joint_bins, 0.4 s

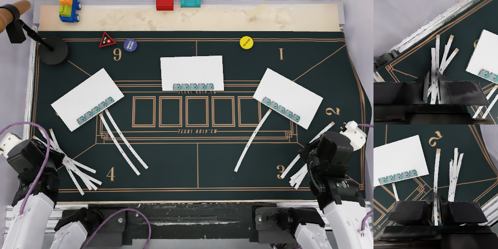R joints -7 59 26 -22 23 32, 229 -383 66, 48 -46 -75, -71 -70 -3, 9. L joints 27 68 20 -4 -20 -24, 204 457 27, 34 54 -77, 84 -54 0, 20. Camera 209 17 813, 12 -1 -99, -1 -100 1

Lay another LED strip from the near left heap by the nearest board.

128 127 128 127 128 128 4 128 128 128 128 128 128 51
